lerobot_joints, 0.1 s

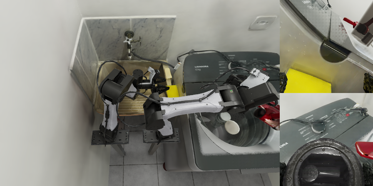R joints -86 68 77 -45 -41 -24, 132 -454 549, 69 -58 -43, -64 -76 -2, 87. L joints -30 112 37 67 57 -18, 276 -182 321, 4 -100 -7, -90 -6 43, 90. Camera -184 -5 1088, 47 -3 -88, -3 -100 1
{"right_j1.pos": -86.2, "right_j2.pos": 68.0, "right_j3.pos": 77.4, "right_j4.pos": -44.7, "right_j5.pos": -41.2, "right_j6.pos": -24.2, "right_grip.pos": 92, "left_j1.pos": -29.9, "left_j2.pos": 112.2, "left_j3.pos": 36.9, "left_j4.pos": 67.1, "left_j5.pos": 57.2, "left_j6.pos": -18.2, "left_grip.pos": 95}

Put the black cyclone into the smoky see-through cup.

{"right_j1.pos": -85.5, "right_j2.pos": 67.5, "right_j3.pos": 76.0, "right_j4.pos": -46.2, "right_j5.pos": -40.1, "right_j6.pos": -22.6, "right_grip.pos": 67, "left_j1.pos": -29.9, "left_j2.pos": 112.2, "left_j3.pos": 36.9, "left_j4.pos": 67.1, "left_j5.pos": 57.2, "left_j6.pos": -18.2, "left_grip.pos": 96}
